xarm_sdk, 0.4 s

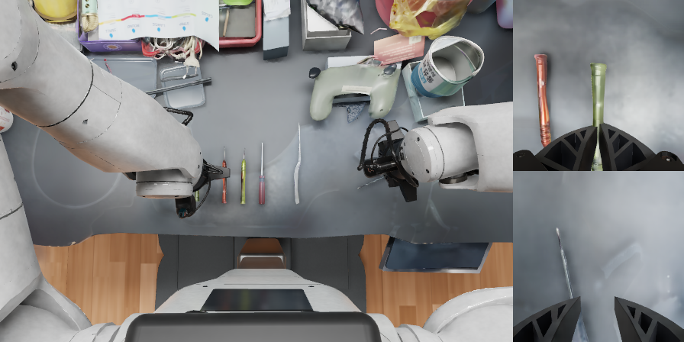R 235 -257 56, 2 5 -100, 97 23 4, 26. L 212 132 53, 1 0 -100, 0 100 0, 9. Camera 142 -6 854, 10 2 -99, 0 -100 -2
right.set_servo_cartesian([235.3, -257.4, 55.9, 177.9, -2.6, 103.7])
right.set_gripper_position(244)
left.set_servo_cartesian([212.1, 132.1, 53.1, 180.0, 0.4, -179.7])
left.set_gripper_position(89)

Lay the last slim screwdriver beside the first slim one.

right.set_servo_cartesian([231.3, -306.3, 48.0, 180.3, -0.4, 113.2])
right.set_gripper_position(252)
left.set_servo_cartesian([205.3, 118.1, 43.8, 180.3, -0.1, -180.1])
left.set_gripper_position(0)
